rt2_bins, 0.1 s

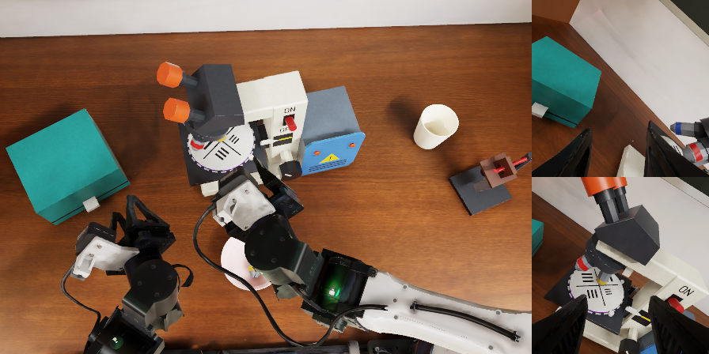R 275 59 266, 91 33 -24, 40 -82 41, 51. L 244 253 204, 91 39 -16, 40 -68 62, 45. Camera 24 44 888, 37 -3 -93, -4 -100 1

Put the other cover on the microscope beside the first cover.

0 126 122 125 133 129 128 111 128 128 128 128 128 128 132
